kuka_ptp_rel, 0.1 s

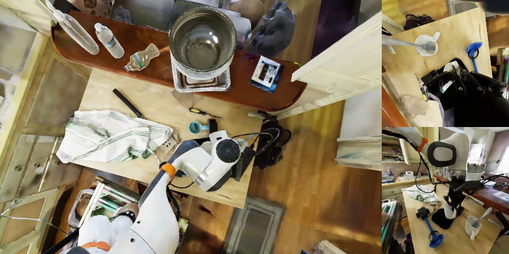R joints -46 9 20 -119 -15 128 -101, 501 -280 163, -5 -12 -99, -99 12 3, 13. Camera 486 -137 989, 10 5 -99, 42 -91 0

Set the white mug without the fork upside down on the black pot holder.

PTP_REL {A1 2.40, A2 -0.39, A3 0.68, A4 -0.98, A5 -6.24, A6 -1.98, A7 7.81}
GRIP(0.0)
